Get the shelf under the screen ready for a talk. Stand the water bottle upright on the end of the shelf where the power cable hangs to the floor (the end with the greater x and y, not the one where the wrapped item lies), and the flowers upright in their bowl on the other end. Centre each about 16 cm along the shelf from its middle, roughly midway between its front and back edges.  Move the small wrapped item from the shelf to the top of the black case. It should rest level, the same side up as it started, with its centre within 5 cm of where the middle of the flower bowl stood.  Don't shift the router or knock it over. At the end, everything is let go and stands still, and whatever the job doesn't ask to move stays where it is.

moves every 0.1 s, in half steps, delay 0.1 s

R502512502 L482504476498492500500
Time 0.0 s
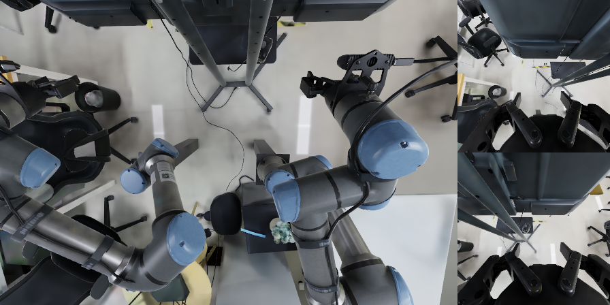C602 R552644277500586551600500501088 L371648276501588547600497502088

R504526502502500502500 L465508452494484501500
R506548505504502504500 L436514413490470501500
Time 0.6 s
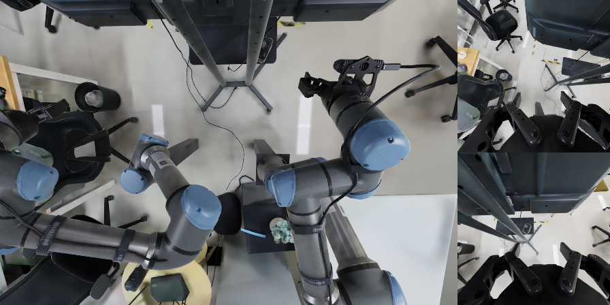C602 R554659279497584553600504500088 L353652251489592537595499532088

R511590511505504509500 L413528367490454499500
R511590513503502508500 L419528365492454499500
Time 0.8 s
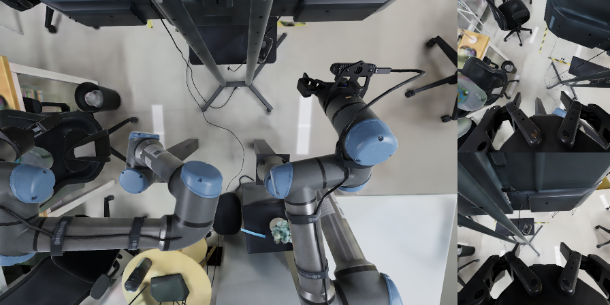C602 R555667280495583555600507499088 L345655239484593532589500546088

R509592513503502508500 L419530363492454497500
R511594515503502508500 L425532362494454499500
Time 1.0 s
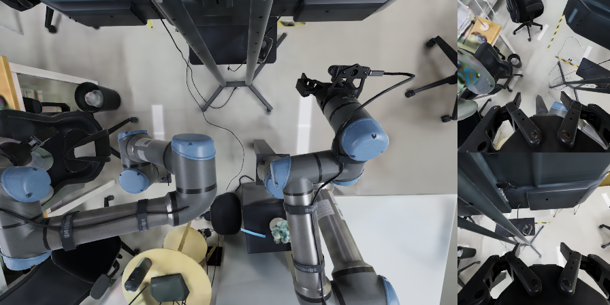C602 R555675281493583556600509499088 L338657226480594527581501558088

R509594515503502510500 L427534362494454499500
R508592517503502510500 L436536361496454502500
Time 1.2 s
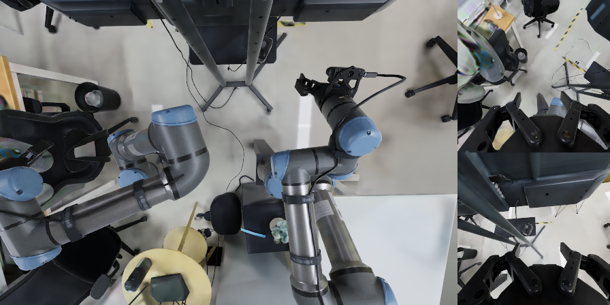C602 R556684283491582557599512498088 L331660214476595522572502570088

R506592517503502510500 L438538359498454504500
R504592517503502510500 L446542356497456508500
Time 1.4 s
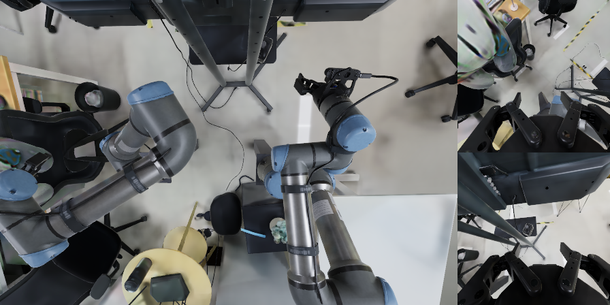C602 R557692284489581558599516497088 L325664201473595517561503579088

R504592519501500510500 L452544355497456512500
R504592520501500510500 L465550352496456516500
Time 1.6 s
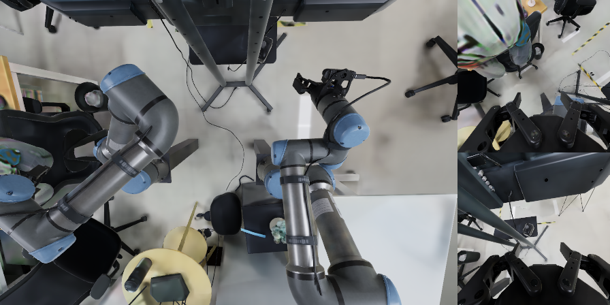C602 R557700286486580559598519497088 L321668188468594512549506587088

R502592522501500510500 L471554350496454520500
R500592522499502510500 L481556351494454520500
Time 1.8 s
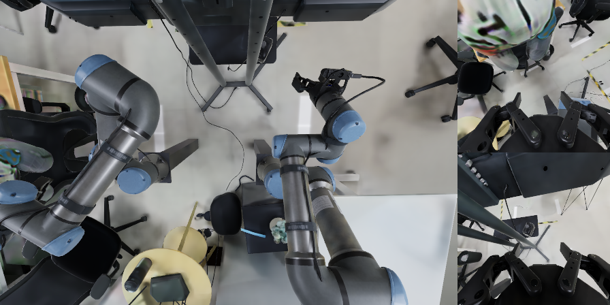C602 R557709288484579559598522497088 L318672174461592506536509593088

R500592522499502510500 L487556350492454517500
R499590526499500510500 L495556351492454515500
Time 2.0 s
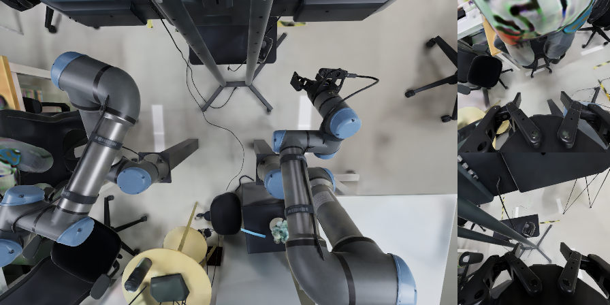C602 R557717290482579559597525497088 L316677160455589498521513597088

R497590526499500512500 L499558351492452515500
R495588530497500512500 L505560352492452515500
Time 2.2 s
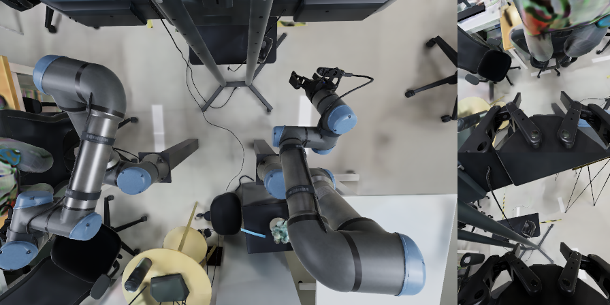C602 R557725292479578558596528497088 L316683147452587489506516599088

R493588531497500512500 L509562352492452515500
R490586537495498512500 L515562351493452513500
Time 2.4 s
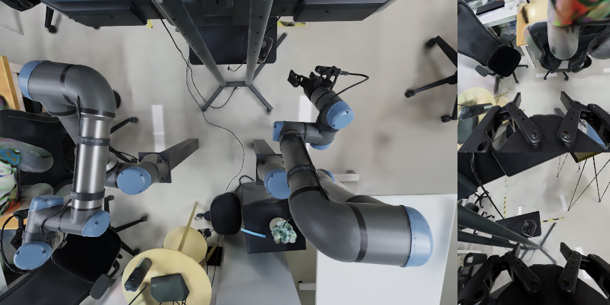C602 R557733295476578558595532496088 L317688133450584479490519598088

R488586537495498512500 L517562353493452513500
R486582541493498509500 L521562353493452513500
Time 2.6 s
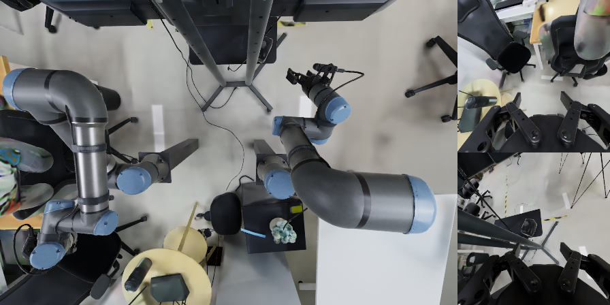C602 R555741299473578556594535497088 L318693119451581469474521594088

R484582543493498509500 L523564356493452513500
R479578548491498509500 L528566356493452513500
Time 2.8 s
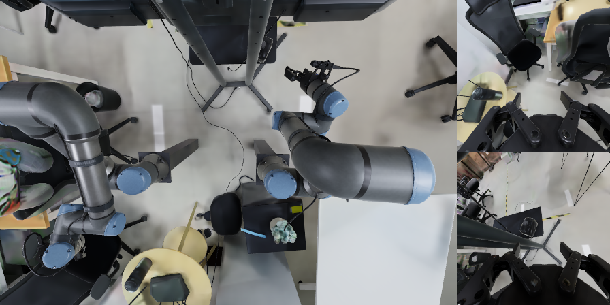C602 R554749302470579554593537496088 L320699106453578459459522589088

R475576550491498509500 L530566358493454513500
R471570553489498507500 L534570361490454515500
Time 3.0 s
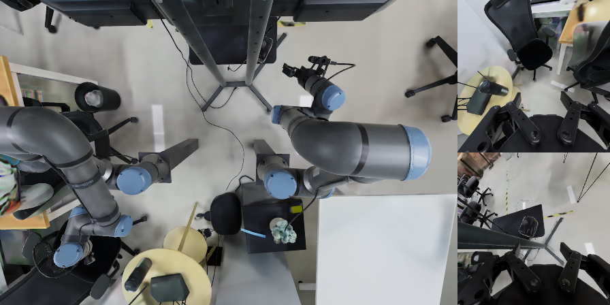C602 R552756307468579551591540495088 L323705093456575450446522581088

R468566557489496507500 L534572361490452517500
R462560562487496507500 L540578365488452519500
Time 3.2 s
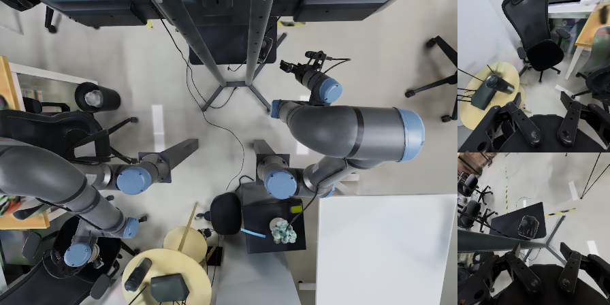C602 R549762312466581548591542495088 L326711080460571441433522571088

R459556564487496505500 L541580367486452521500
R453546566486496503500 L547586372480454522500
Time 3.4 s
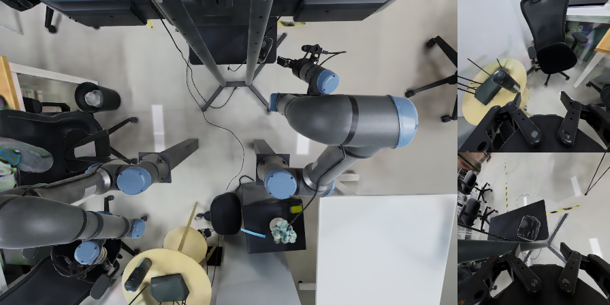C602 R546767318463582545590543494088 L330718068466566433422520560088

R453538566486494501500 L551590376478454524500
R458526560488494501500 L556598387473456527500
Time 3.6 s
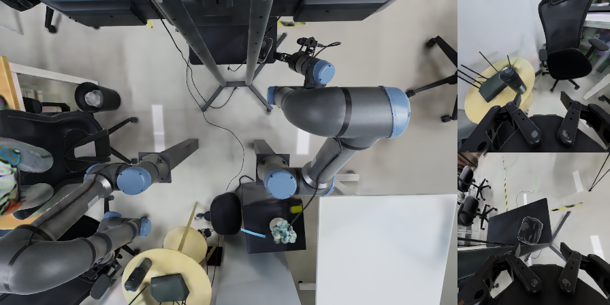C602 R541771324462584540590543494088 L334726056472558424413518546088

R463518553490496499500 L559600391469458529500
R472510535492498499500 L563606408465462531500
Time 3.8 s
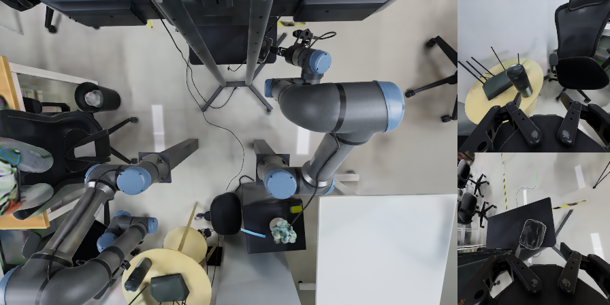C602 R538772328462585537590543494088 L339735046478548415406513532088

R477506526494498499500 L564604418463466532500
R491504513 L552584445469476527500
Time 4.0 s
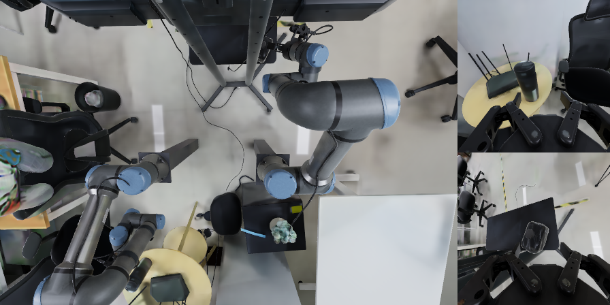C602 R536773331462586535590543493088 L345744039483535408402507520088

R495502508 L538562464476484520500
L520530486489494509500
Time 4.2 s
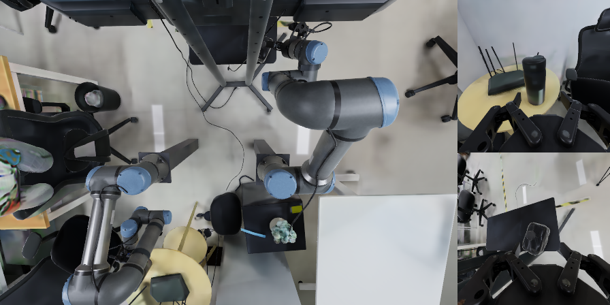C602 R535773332462586534590543494088 L349750035486526405401501514088

L509514493496496504500
hold
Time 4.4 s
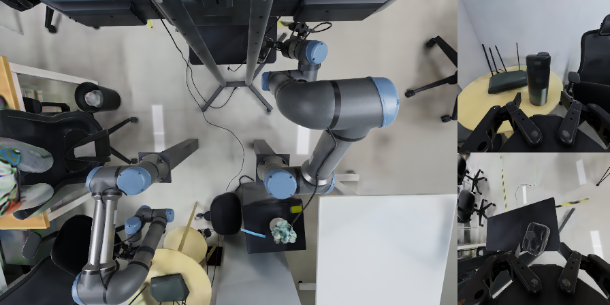C602 R535773332462586534590543494088 L350752034487524404401500513088

hold
hold
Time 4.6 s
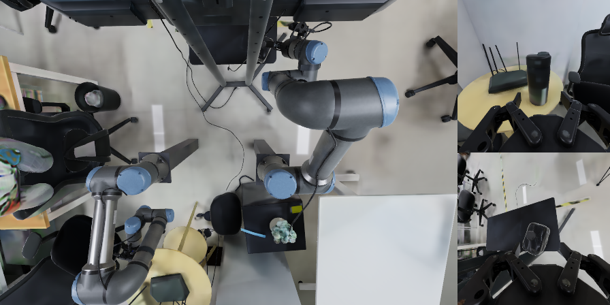C602 R535773332462586534590543494088 L350752034488525404401500513088

hold
R494510503496508496500 L497506474
R487518507493516493500 L493514449
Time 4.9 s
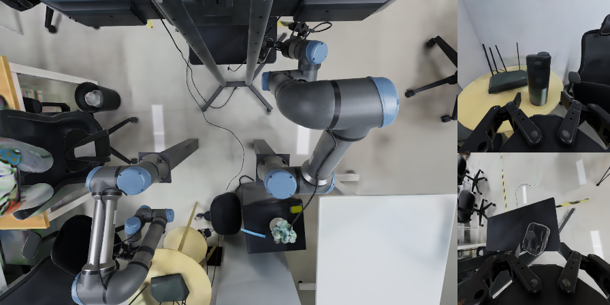C602 R535774332462586534590542493088 L350752033488525404401500513088

R476532516489528489500 L489522427
R470538519485534486500 L487524424
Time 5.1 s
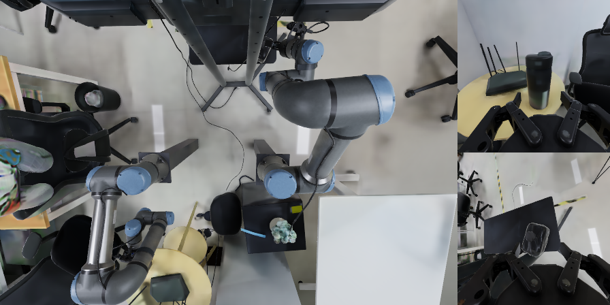C602 R534776333468588534591539484088 L349754026488524404401500513088

R468546523485536486500 L489524427
R468546521483534488500 L489522433
